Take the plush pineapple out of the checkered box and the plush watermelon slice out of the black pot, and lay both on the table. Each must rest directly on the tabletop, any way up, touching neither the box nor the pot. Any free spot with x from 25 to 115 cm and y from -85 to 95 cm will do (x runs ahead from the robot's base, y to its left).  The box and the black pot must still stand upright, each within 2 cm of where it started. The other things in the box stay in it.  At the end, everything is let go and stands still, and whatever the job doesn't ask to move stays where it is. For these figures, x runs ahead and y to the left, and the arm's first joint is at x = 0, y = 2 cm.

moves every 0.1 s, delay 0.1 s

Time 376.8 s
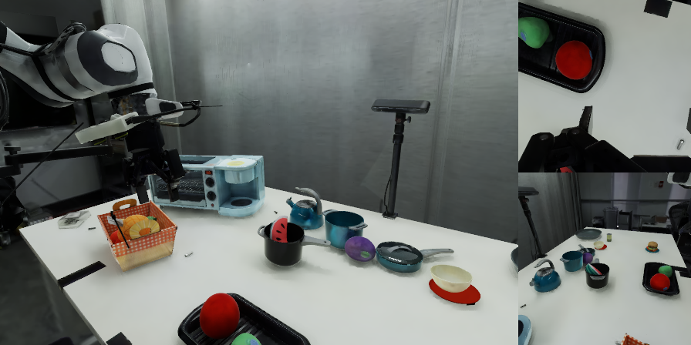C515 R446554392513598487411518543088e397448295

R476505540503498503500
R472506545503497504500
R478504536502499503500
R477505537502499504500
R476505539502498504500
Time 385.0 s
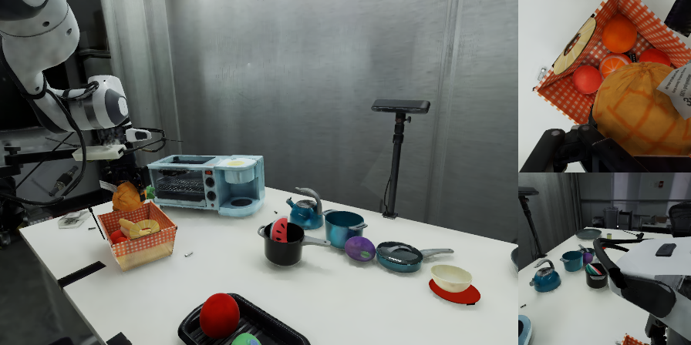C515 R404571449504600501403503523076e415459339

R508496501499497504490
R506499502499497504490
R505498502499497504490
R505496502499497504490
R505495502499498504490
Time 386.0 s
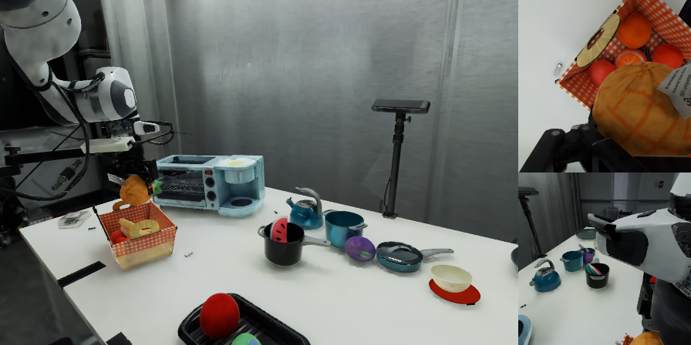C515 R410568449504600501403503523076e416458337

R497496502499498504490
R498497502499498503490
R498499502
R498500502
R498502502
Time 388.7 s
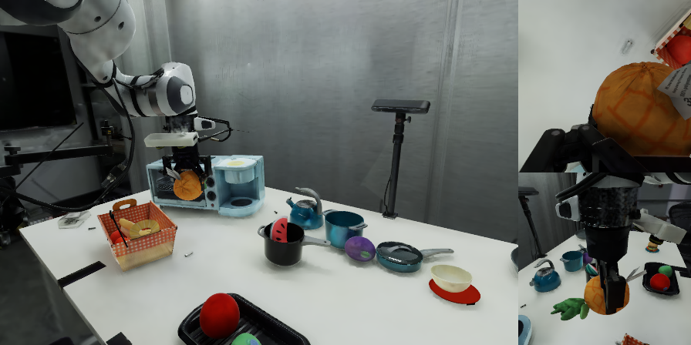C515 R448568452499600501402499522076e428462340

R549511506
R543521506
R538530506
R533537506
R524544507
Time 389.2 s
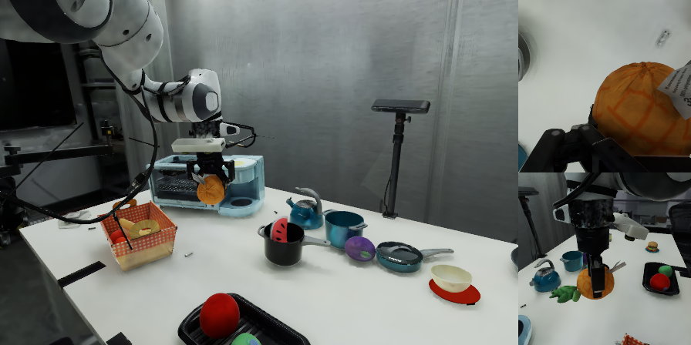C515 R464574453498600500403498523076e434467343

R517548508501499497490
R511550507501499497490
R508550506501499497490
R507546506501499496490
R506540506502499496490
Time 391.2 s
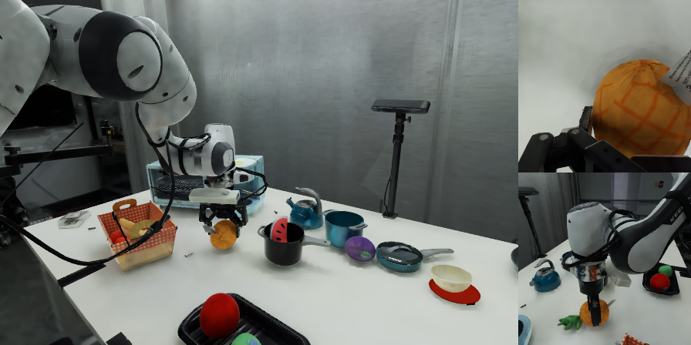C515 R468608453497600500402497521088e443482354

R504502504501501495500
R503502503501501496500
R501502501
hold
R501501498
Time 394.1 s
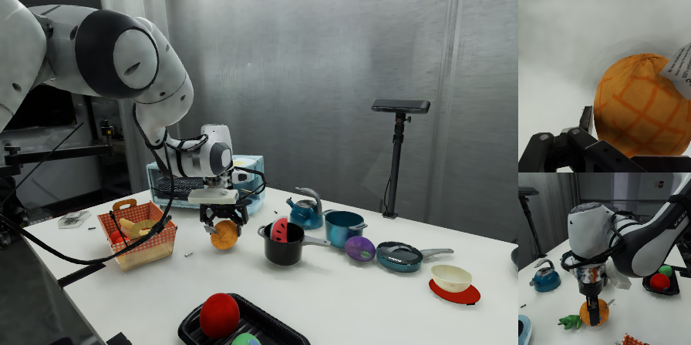C515 R470607455501600502402501522087e441481354

R499426496
R501420492
R503420490498500502500
R515441484501499505484
R525462481505498507484
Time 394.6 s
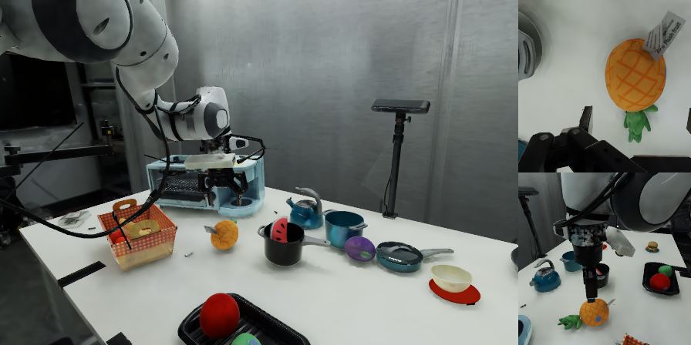C515 R472577454503600503403503523085e438470345

R531481479508497508487
R535495476509497508500
R535500477510497508500
R535501478511497507500
R524500485509497506500
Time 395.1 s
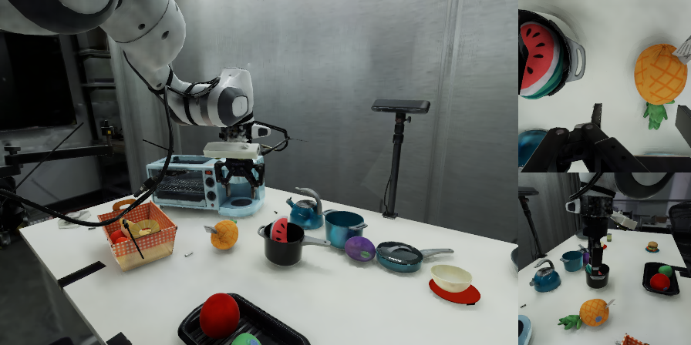C515 R486573446496599512403494521071e440466337

R524499486509497505500
R525498487510497505500
R531497485511497506500
R525497488509498505500
R526498488509498505500
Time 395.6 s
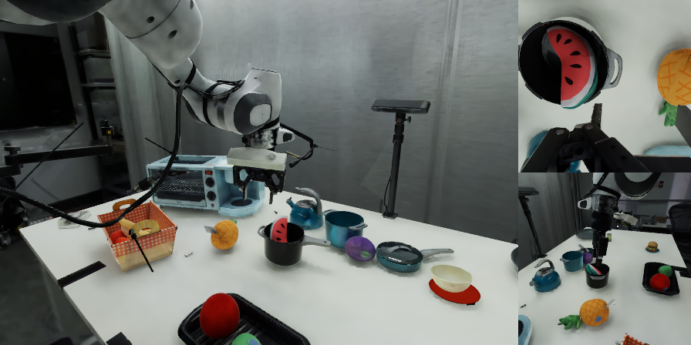C515 R500573437490597522403485519071e445464331

R523498491509498504500
R522498493509497504500
R521499494509498504500
R517499497508498504500
R514500500507498503500
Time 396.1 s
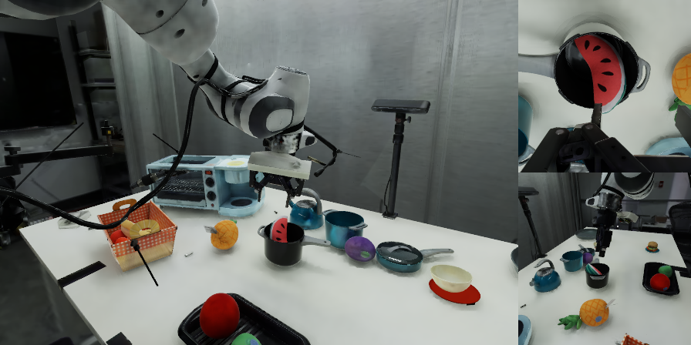C515 R508573432486595529403481517071e448464327

R511501503506498503500
R509501505506498503500
R509502505506498503500
R509502505506498503500
R510502505505499503500
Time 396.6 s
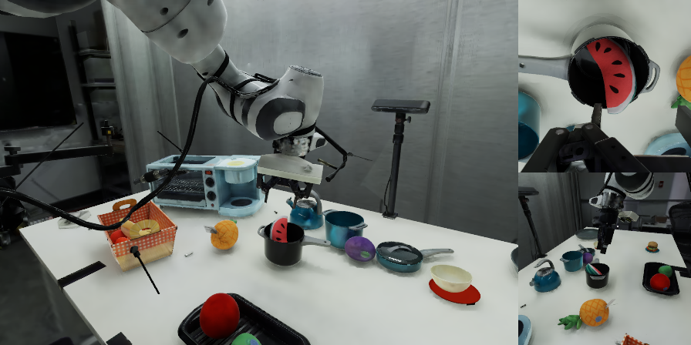C515 R512572429484593533403479515071e449465325

R509501506505499503500
R507501508505499502500
R505500510504498502500
R503500511504498502500
R503500511504499502500
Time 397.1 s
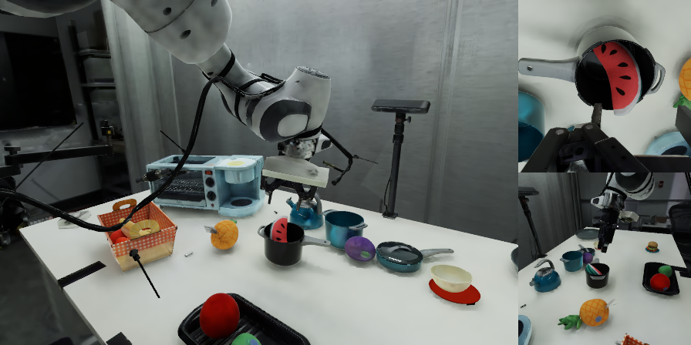C515 R514573427484593534404478515071e450465324

R503500511504499502500
R504500510504499502500
R504501510503499502500
R504500508
R503500506
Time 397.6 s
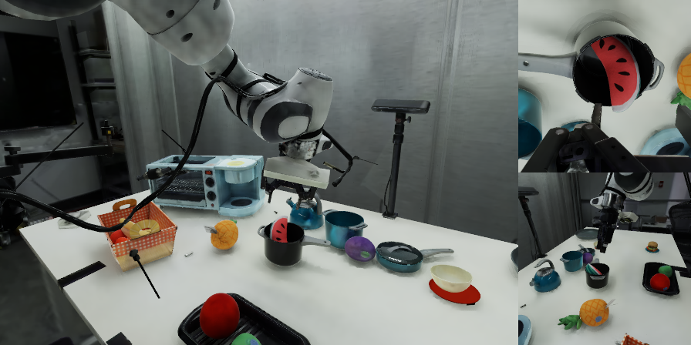C515 R514573429482591536404476513071e451466324

R501500503
hold
R498499499
R498499498
R498499498
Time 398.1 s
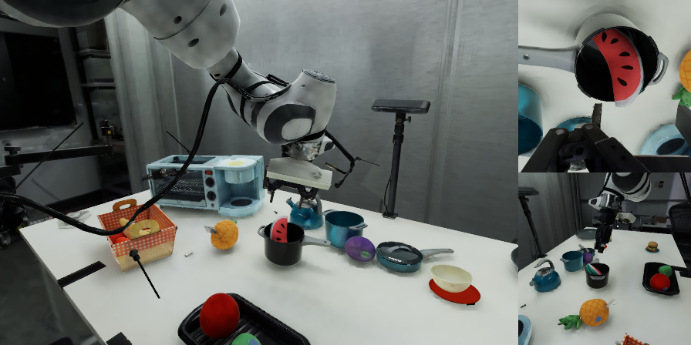C515 R515573431482591538404475513071e453467325

R498499498
R498499498
R499499498
R499499498
R500499498
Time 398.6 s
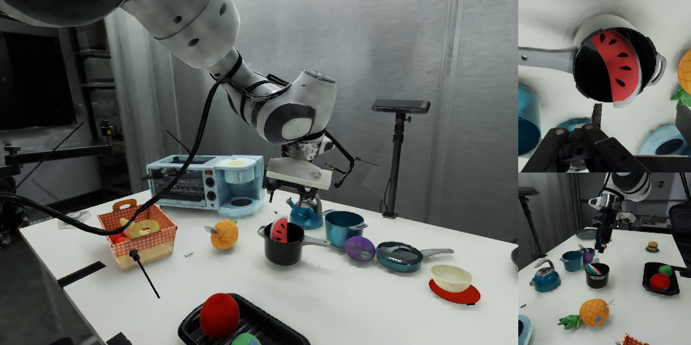C515 R514573431481591537404475512071e453467325

R500499498
R500499498
R500499498
R500499498
R500499498
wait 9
R499507502500505502493
R500514504501510504493
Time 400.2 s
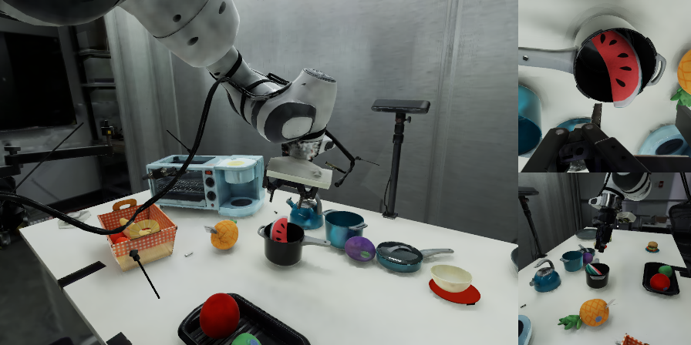C515 R514573430481591537404475513071e452467325

R501521507502516506495
R503527510503520508500
R504530513503520507500
R504530514503519507500
R502532518502514504500
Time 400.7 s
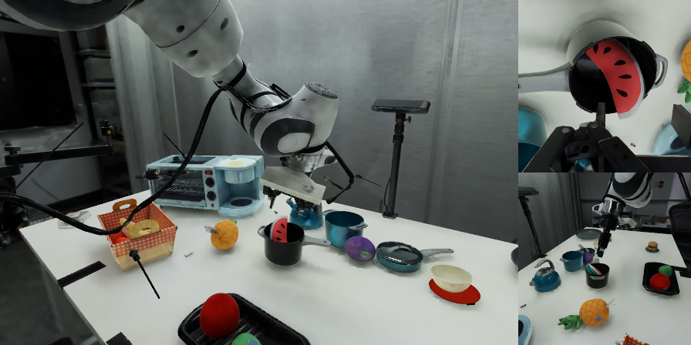C515 R514579430480589542410466528065e454468325

R500534521501509502500
R498532523501506501500
R498530524501504500500
R501526522501503500500
R503523521501503499500
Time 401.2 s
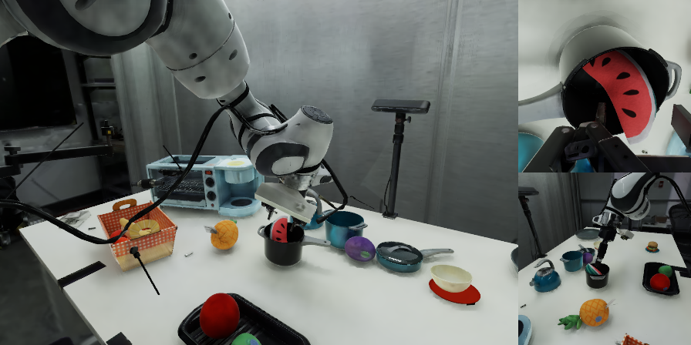C515 R511589434480588543414463534065e457472328

R506516519501503499500
R508511516501503499500
R509507514501503499500
R509505513501503499500
R508505512501503499500
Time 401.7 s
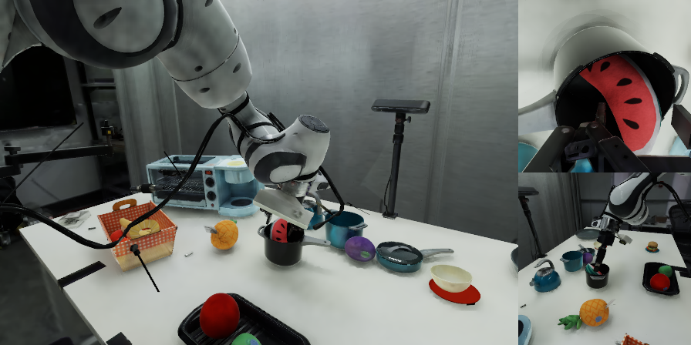C515 R510593436480588544414463535065e459475330

R508505512501503499500
R506505511501502499460
R504505508500501499460
R503503504500500500460
R502501501500500500460
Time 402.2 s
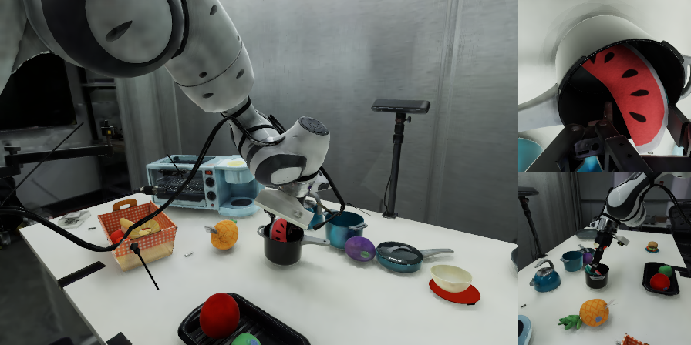C515 R512594439482587545415463536048e460476331

R501501499500500500460
R498504496499499500462
R494508494498499501473
R492511492498499501481
R491514489498499501492
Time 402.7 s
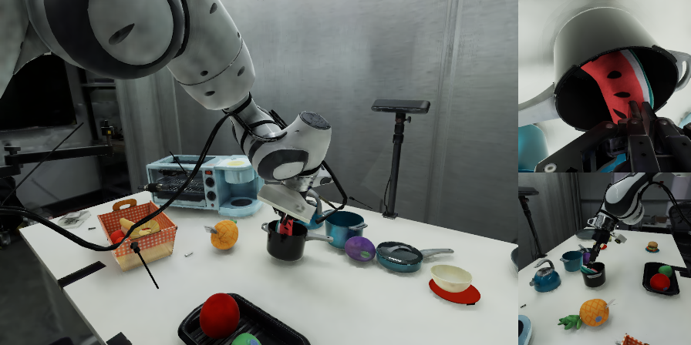C515 R514591441483587547414464537004e460477332

R493512489
R494508491
R496503493
R497501495
R498500496
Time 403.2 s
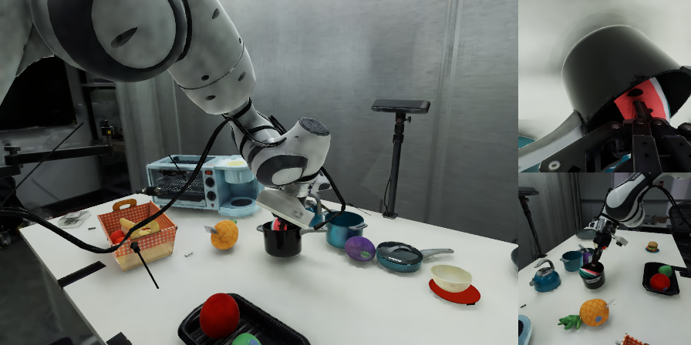C515 R513594439482587545415463537000e460477332

R499498497
R499496498
R499484499
R498472500
R498460500
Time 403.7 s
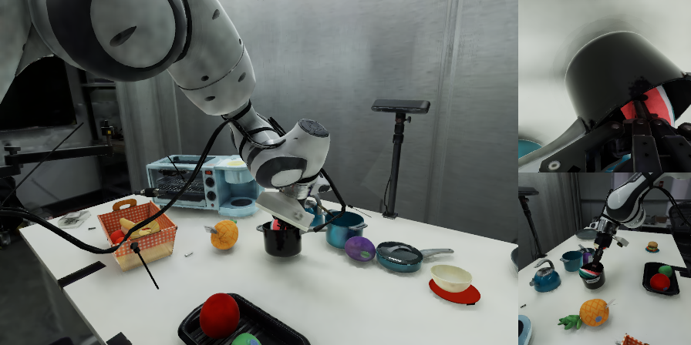C515 R513595439483588545415464537000e460477331

R498452500
R497441499
R496433498
R496434498
R496437498499501503500
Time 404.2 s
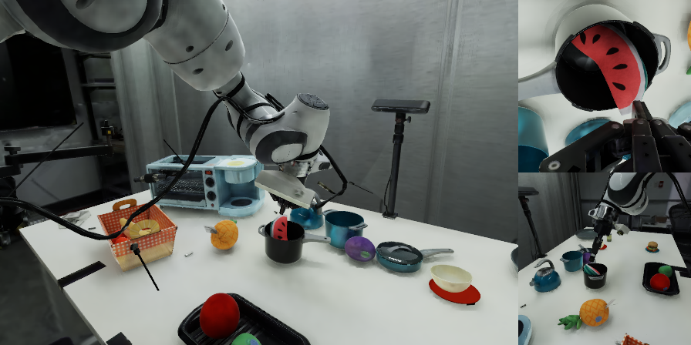C515 R513579439484587546413465535000e455471329

R496455499499501503500
R497472500499501503500
R498485502499501503500
R499491503499501503500
R500492503500501503500
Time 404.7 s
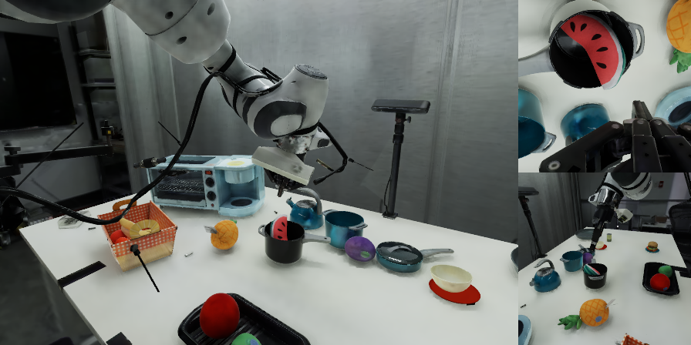C515 R513568438483588545413465535000e450466326

R500492503
R501491504
R501492504
R501494504
R500498503
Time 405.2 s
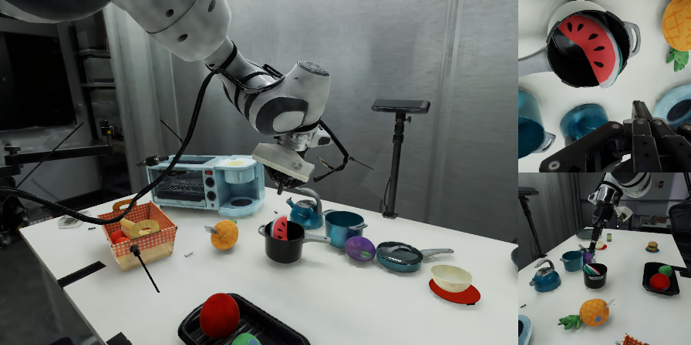C515 R513566438482588545414464536000e450466326

hold
hold
R500502500
hold
hold
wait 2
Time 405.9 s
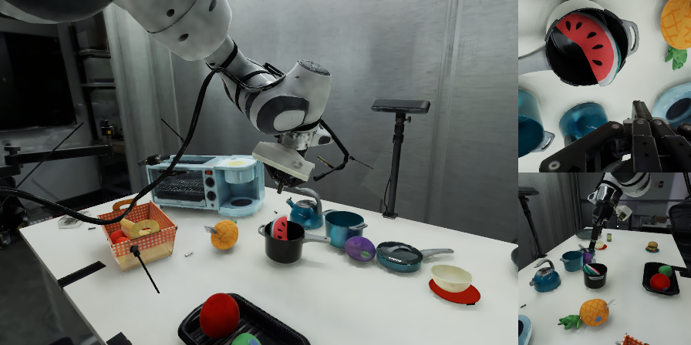C515 R513566438482587545414463536000e450466326

hold
hold
R503510494504496498540
R507521486508492497540
R508532484511489496540
R508539484512488496540
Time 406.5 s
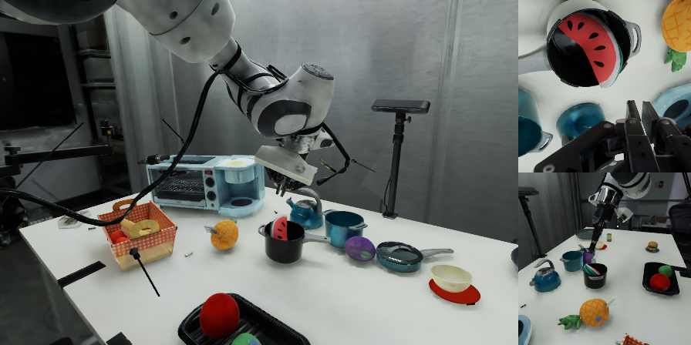C515 R513568437480586547413462531015e452467325

R504531490509491496540
R499527499506495497536
R496522506504497497527
R494519509502498497518
R495518509502499497510
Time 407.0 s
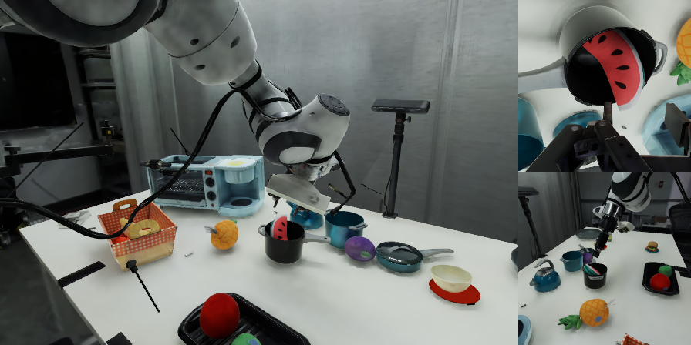C515 R514579435476582553411460521062e458471323

R496516507501499496500
R497514507501499496500
R497513507501499496500
R498512506500499497500
R498512506500499497500
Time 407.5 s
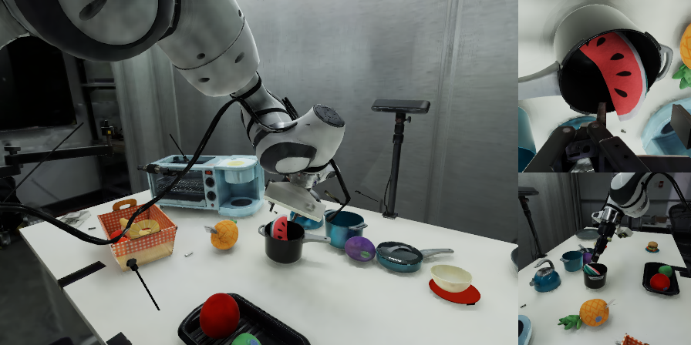C515 R513583437476581553410460520063e460473325

R499511506500500497500
R501509505500500496500
R502507504500500496500
R502505503500499497500
R502504502500499497500
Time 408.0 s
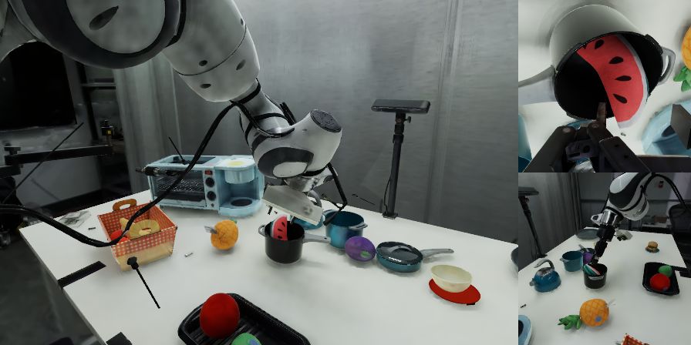C515 R512585438476581553410460520063e461474326

R503504502500499497500
R503503502500499497500
R502503501
R502502500
hold
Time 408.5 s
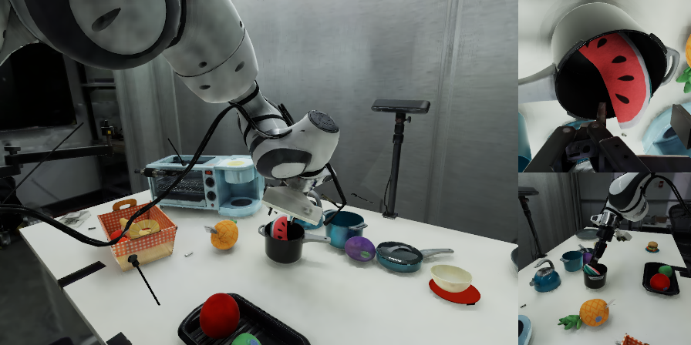C515 R512586439478582553409463520063e460474326

hold
hold
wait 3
R497504504
R496509508
R495514511501501501500
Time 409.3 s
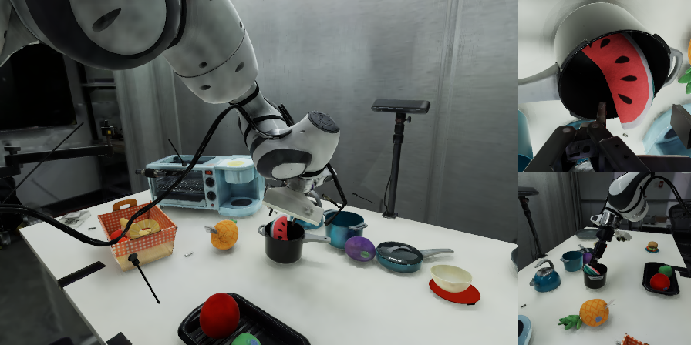C515 R512587439478582553409463519063e461475327

R496516512
R497516511
R498515511
R500509508
R500505505
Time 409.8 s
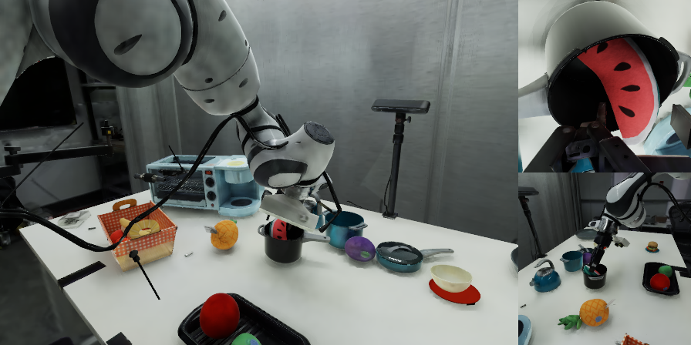C515 R511592442478581554410462520063e462478329

R501502503
hold
hold
hold
R501500500500500499460
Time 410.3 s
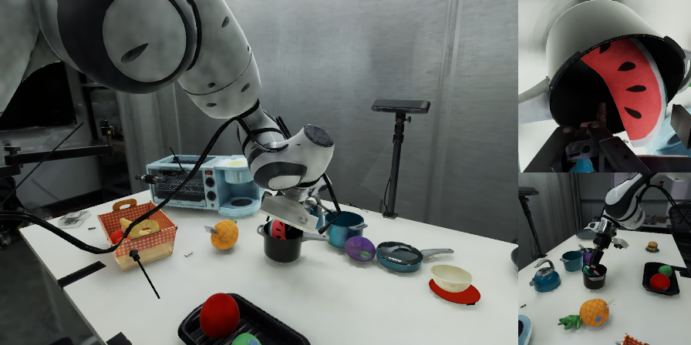C515 R511593443477581554410462520063e463479330

R501500500500500499460
R500501500500500499460
R499501499499500500460
R499501499499500500460
R499501499499500500460
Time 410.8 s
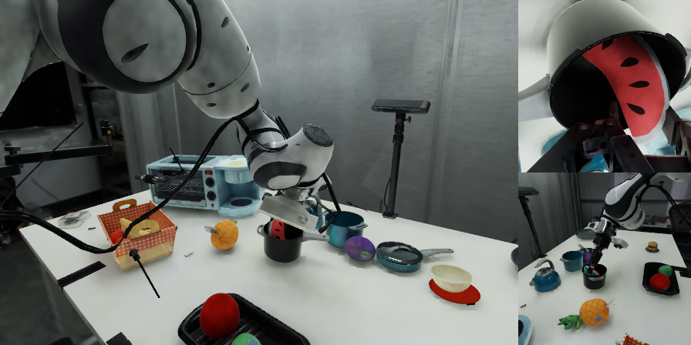C515 R511593444478581554410462520042e463479330

R500500499500500500460
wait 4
R500489499
R500478499
R500467499
R498458498
R496445497
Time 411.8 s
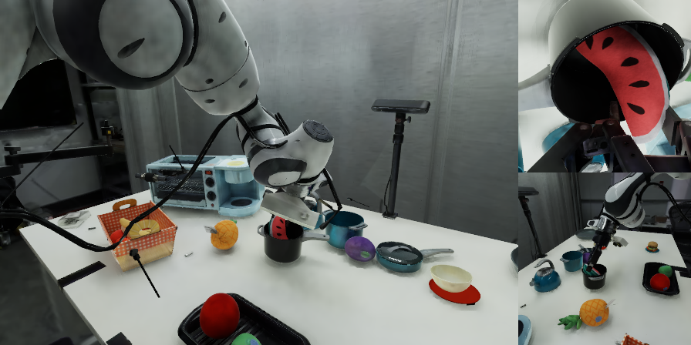C515 R512590444480581555409464520042e461477330

R494437495
R494436494498500503490
R493439493498500503490
R493458492498500503490
R494477492498500503490
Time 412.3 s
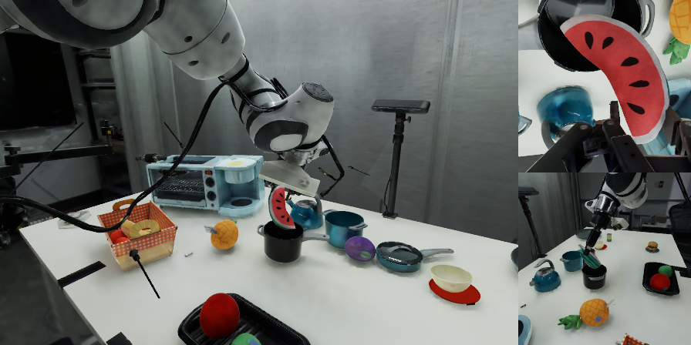C515 R512570446480581555409464519042e455470327

R494491492498500503490
R494498493498501503490
R494499493498501503490
R494499493498501503490
R495498494498500502490
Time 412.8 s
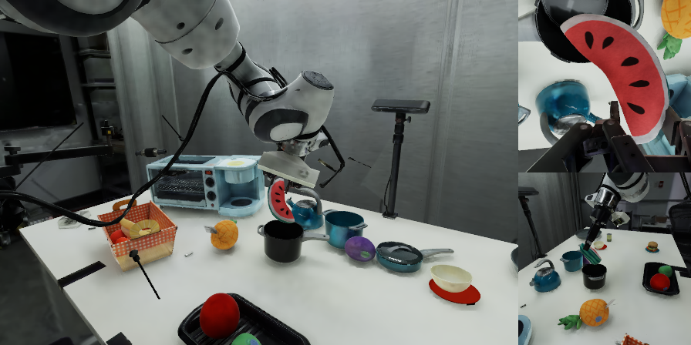C515 R512566445479581555409464519042e453468326

R496498495
R496497497
R497497498
R498498498
hold
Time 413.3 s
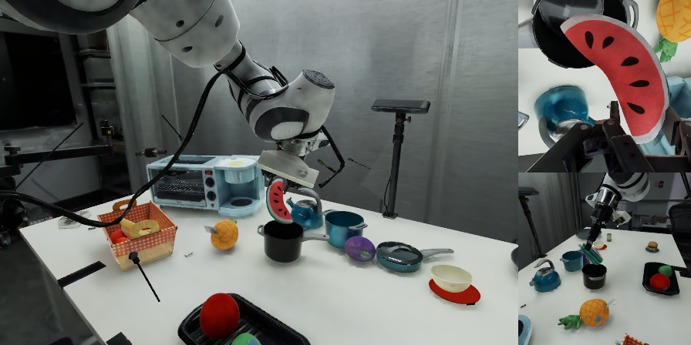C515 R511565444478581554409462520042e453468325

hold
hold
hold
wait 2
R507501488494500501490
R513502475488500501490
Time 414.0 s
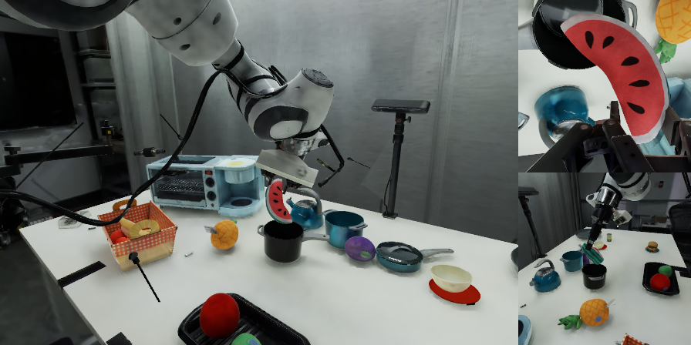C515 R511566443478582553409463520042e453467325

R519502463482500502490
R524500459480501502490
R521498470484501501490
R520499473484501501490
R520501472482500501490
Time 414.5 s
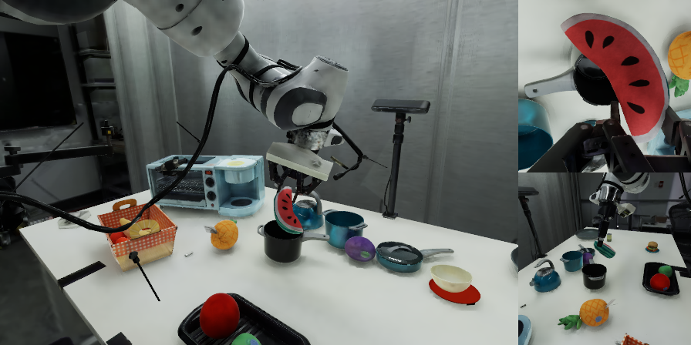C515 R516567427476591534410466528042e453467324

R517501478485500501490
R520502477484500501490
R522505475483500502490
R521506481485500502490
R523510481484500502490
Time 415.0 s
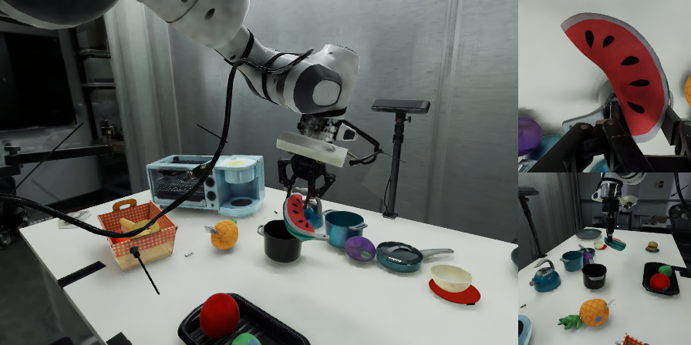C515 R521566413475596513411472535042e454468325

R523512479481500502490
R523518479478500502490
R523522482477500503490
R520534489484500502490
R519544495492500501490
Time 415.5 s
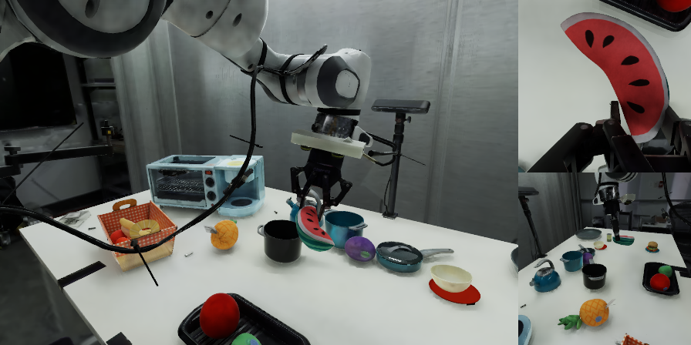C515 R527569399472595488412479542042e459474329

R517550496497499501490
R513552500
R511553506
R509555510
R507542511502498498490
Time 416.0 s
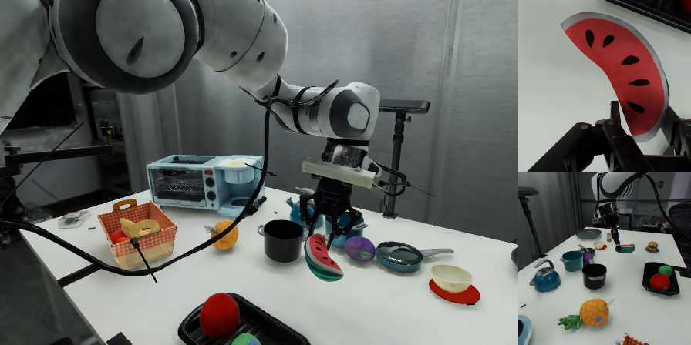C515 R530587394470594482413480544041e464483333

R505541510502498498490
R504539509502498498490
R504538509502498498490
R504530508
R504528508
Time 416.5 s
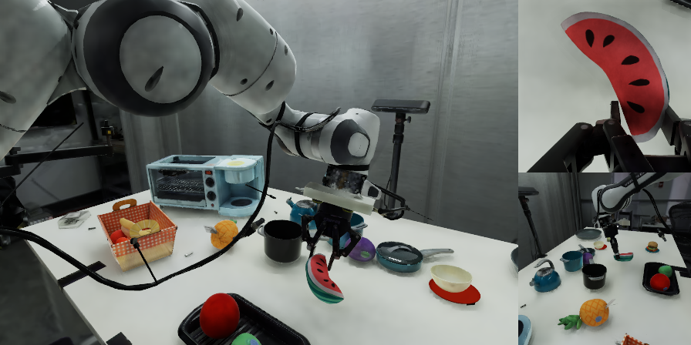C515 R531598395470594482413480544041e467487334

R504526509
R504525509
R503522509
R503521508
R503520508
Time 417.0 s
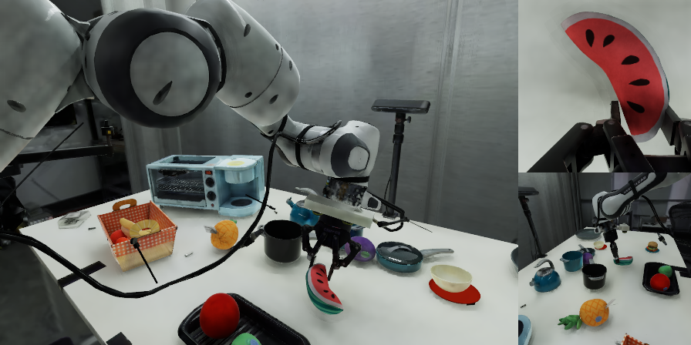C515 R531604395470594483413480544041e468490335

R504520508
R504520508
R503520508
R503517509501498498490
R503514509501498498490
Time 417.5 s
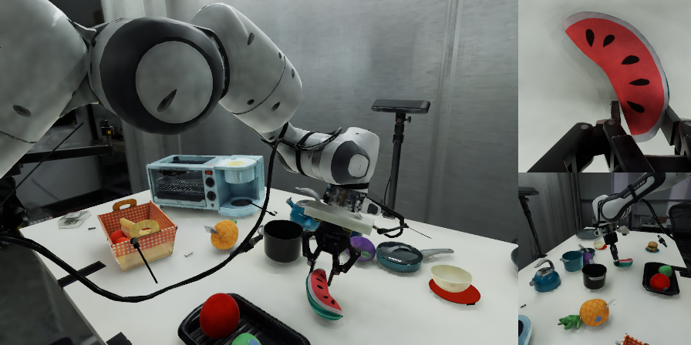C515 R531607395470594483413480544041e469492335

R504512509501498498490
R504511509501498498490
R504511509501498498490
R503510508
R503508507
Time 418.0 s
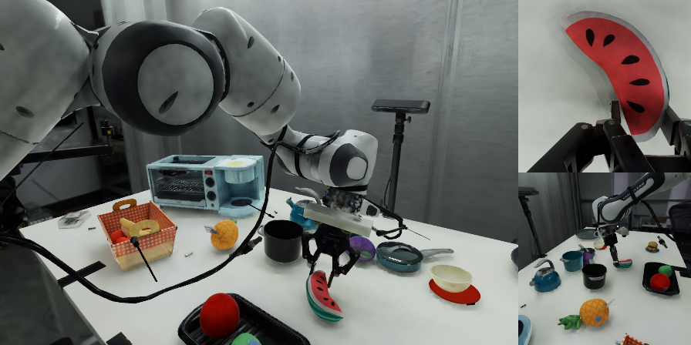C515 R531609395471594482412481544041e469492336

R503506505
R503505503
R502504502
R501502501
hold
